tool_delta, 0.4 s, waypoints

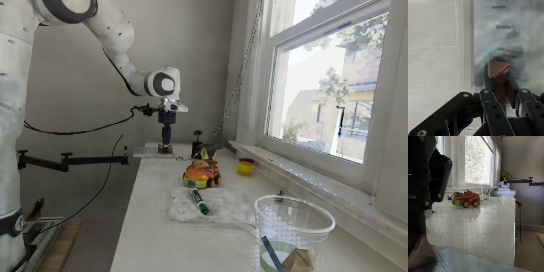R -153 200 956, 1 100 0, -23 0 97, 22. Camera 232, 1 13 99, 100 -8 0

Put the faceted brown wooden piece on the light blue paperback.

R500500500500500500513
